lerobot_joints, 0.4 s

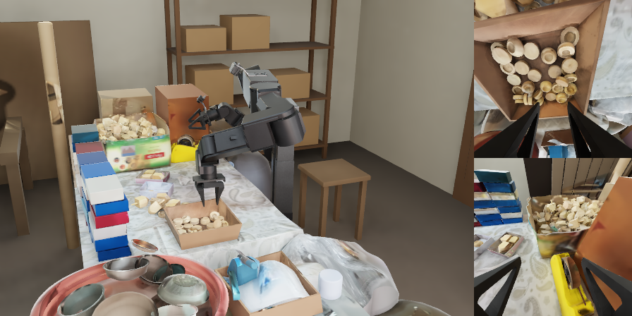R joints 18 5 -2 -149 -3 -2 63, 400 -215 196, 93 0 -37, 1 -100 3, 99. L joints 87 -92 -106 105 50 -61 -58, 339 475 111, -3 10 -99, -99 -17 2, 43. Torso joints 100. Base. Camera 386 1969 816, -9 -94 -34, -100 9 0
{"right_j1.pos": 17.7, "right_j2.pos": 5.0, "right_j3.pos": -1.8, "right_j4.pos": -148.5, "right_j5.pos": -3.2, "right_j6.pos": -2.0, "right_j7.pos": 62.6, "right_grip.pos": 99, "left_j1.pos": 86.7, "left_j2.pos": -92.2, "left_j3.pos": -105.7, "left_j4.pos": 105.4, "left_j5.pos": 50.5, "left_j6.pos": -61.1, "left_j7.pos": -57.6, "left_grip.pos": 43, "t1.pos": 100.0, "forward.pos": 0.0, "left.pos": 0.0, "turn_left.pos": 0.0}

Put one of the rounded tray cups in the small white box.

{"right_j1.pos": 17.7, "right_j2.pos": 5.0, "right_j3.pos": -1.8, "right_j4.pos": -148.5, "right_j5.pos": -3.2, "right_j6.pos": -2.0, "right_j7.pos": 62.6, "right_grip.pos": 99, "left_j1.pos": 87.5, "left_j2.pos": -96.8, "left_j3.pos": -105.5, "left_j4.pos": 103.1, "left_j5.pos": 41.2, "left_j6.pos": -65.8, "left_j7.pos": -48.8, "left_grip.pos": 43, "t1.pos": 100.0, "forward.pos": 0.0, "left.pos": 0.0, "turn_left.pos": 0.1}
